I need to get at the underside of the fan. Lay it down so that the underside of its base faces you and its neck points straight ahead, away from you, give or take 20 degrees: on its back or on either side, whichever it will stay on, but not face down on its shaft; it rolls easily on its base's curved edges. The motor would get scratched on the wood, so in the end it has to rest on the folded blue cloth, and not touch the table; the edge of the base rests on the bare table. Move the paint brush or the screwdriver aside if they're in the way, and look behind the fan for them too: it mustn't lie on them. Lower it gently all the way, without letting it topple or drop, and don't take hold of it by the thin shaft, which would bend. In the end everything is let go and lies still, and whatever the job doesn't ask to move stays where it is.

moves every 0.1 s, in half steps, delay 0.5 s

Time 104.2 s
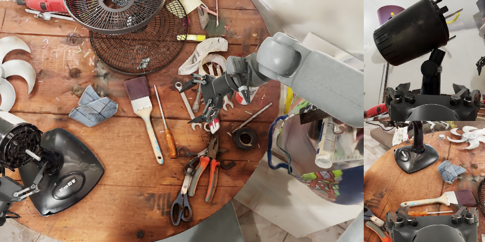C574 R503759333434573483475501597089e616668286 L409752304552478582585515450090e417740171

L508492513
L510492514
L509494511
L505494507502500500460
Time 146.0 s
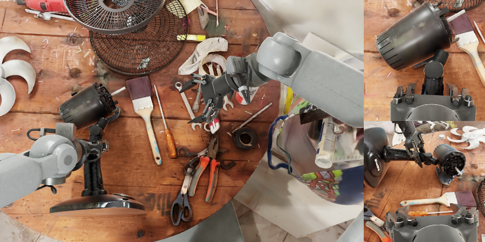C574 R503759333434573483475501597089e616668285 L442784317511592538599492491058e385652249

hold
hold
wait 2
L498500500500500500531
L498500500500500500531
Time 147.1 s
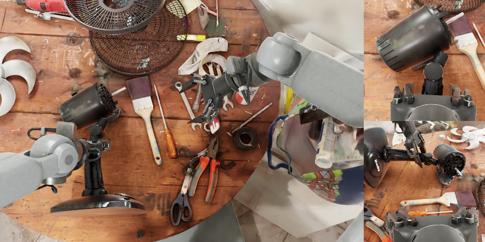C574 R503759333434573483475501597089e616668285 L443783318511591539599492491083e385652249

L497482492
L494466485
L495452477
L496448471
L486442468
L479442465e465478435
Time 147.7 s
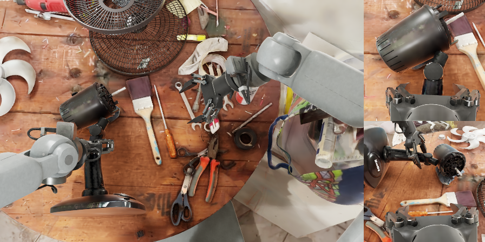C574 R503759333434573483475501597089e616668285 L442782318511591539599492491088e384651247

L465440461e461480420
L459436458
L466448467
L479464475
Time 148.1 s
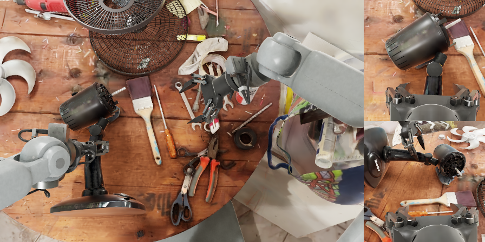C574 R503759333434573483475501597089e616668285 L440772313511591539599492491088e380646239

L494484485
L499496494
L503502494
L503500496e504492503
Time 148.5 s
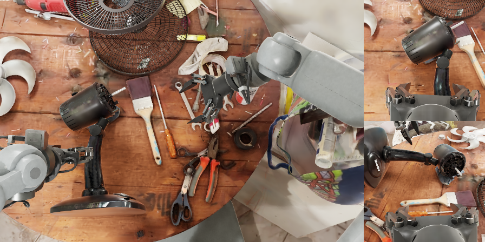C574 R503759333434573483475501597089e616668285 L431760306511591539599492492088e374642226

L503500496e504492503
L503500496
L503502496
hold
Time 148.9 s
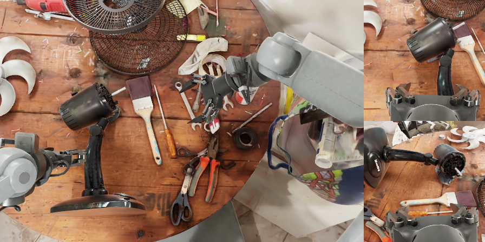C574 R503759333434573483475501597089e616668285 L430758305511591539599492492088e373640222

hold
hold
hold
hold
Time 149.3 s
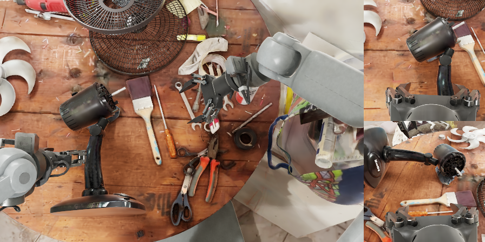C574 R503759333434573483475501597089e616668285 L430758305511591539599492491088e373640222

hold
hold
hold
hold
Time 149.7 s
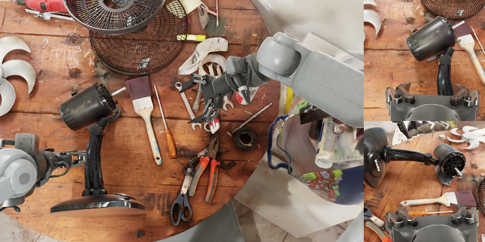C574 R503759333434573483475501597089e616668285 L430758304511591539599492491088e373640222

hold
hold
hold
hold
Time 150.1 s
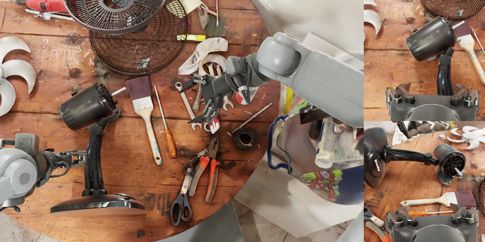C574 R503759333434573483475501597089e616668285 L430758304511591539599492491088e373640222

hold
hold
hold
hold
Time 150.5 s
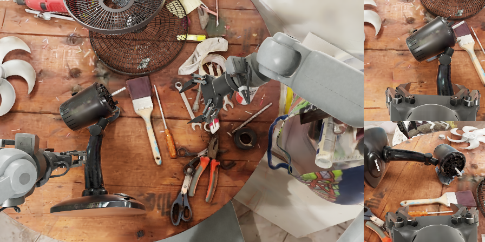C574 R503759333434573483475501597089e616668285 L430758304511591539599492491088e373640222

done
